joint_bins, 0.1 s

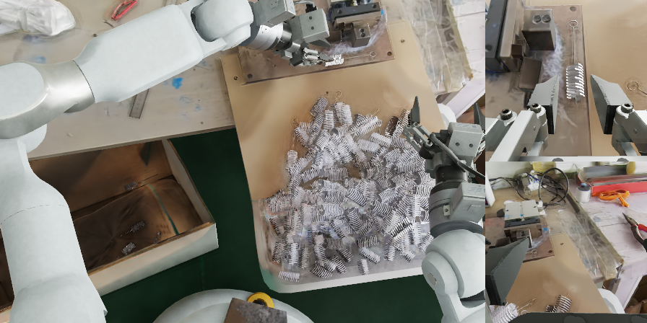R joints -64 44 20 132 54 -33 32, 533 -214 173, 95 13 -27, 14 -99 0, 98. L joints -22 -56 67 -76 -67 26 26, 632 -6 49, 29 -65 -70, -91 -41 0, 31. Camera 109 30 1090, 25 6 -97, 25 -97 0

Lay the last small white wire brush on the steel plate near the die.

128 128 128 128 128 128 128 255 124 132 127 124 127 130 130 82
